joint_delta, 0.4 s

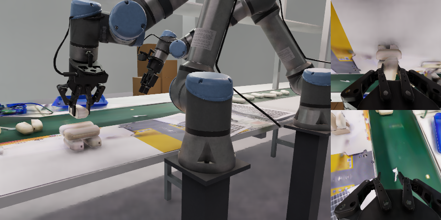R joints -48 -123 -89 -35 107 -36, 600 151 128, 8 46 -88, 99 -17 0, 56. L joints -23 -74 -142 -47 72 -114, 327 533 121, 34 1 -94, -1 100 1, 38. Camera -425 738 275, 80 -56 -20, -58 -82 0

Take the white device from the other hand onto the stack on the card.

R502517478495490543501 L500499501499500500462
